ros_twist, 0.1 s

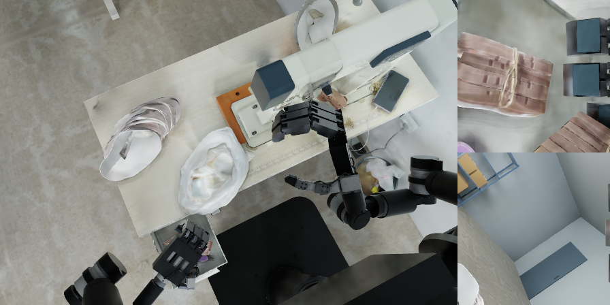R 294 -39 447, 26 92 -31, -96 20 -21, 80, tips -112 -54 138, -135 -143 137, -110 -163 136, -85 -182 129. L 256 257 -66, 32 -1 -95, 85 -44 29, 33, tips -110 63 133, -114 119 129, -77 121 129, -54 139 121. Camera 164 165 1211, 26 -12 -96, -43 -90 0

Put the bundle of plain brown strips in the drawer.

right_twist: {linear: {x: 0.000, y: 0.000, z: 0.000}, angular: {x: 0.00, y: 0.00, z: 0.00}}
right_gripper: {position: 0.079}
right_thumb: {thumb_x: 0.000, thumb_y: 0.000, thumb_z: 0.000}
right_index: {index_x: 0.000, index_y: 0.000, index_z: 0.000}
right_middle: {middle_x: 0.000, middle_y: 0.000, middle_z: 0.000}
right_ring: {ring_x: 0.000, ring_y: 0.000, ring_z: 0.000}
left_twist: {linear: {x: 0.007, y: 0.001, z: -0.022}, angular: {x: 0.00, y: 0.00, z: 0.00}}
left_gripper: {position: 0.032}
left_thumb: {thumb_x: 0.000, thumb_y: 0.000, thumb_z: 0.000}
left_index: {index_x: 0.000, index_y: 0.000, index_z: 0.000}
left_middle: {middle_x: 0.000, middle_y: 0.000, middle_z: 0.000}
left_ring: {ring_x: 0.000, ring_y: 0.000, ring_z: 0.000}
